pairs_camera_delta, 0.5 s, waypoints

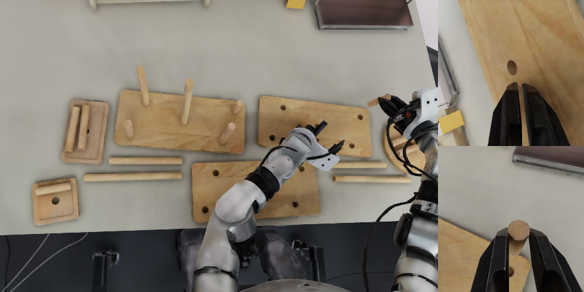R 393 -108 720, -36 -69 63, 93 -32 19, 14. L 230 -40 763, 45 -33 83, -49 69 54, 2. Camera 704, 16 -26 -95

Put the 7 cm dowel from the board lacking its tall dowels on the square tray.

R: position x=-1 y=-1 z=-7 rotation rx=+0.1 ry=-0.7 rz=-0.5 grip=-14 | L: position x=+1 y=+2 z=-12 rotation rx=-1.9 ry=-0.7 rz=+0.1 grip=+15
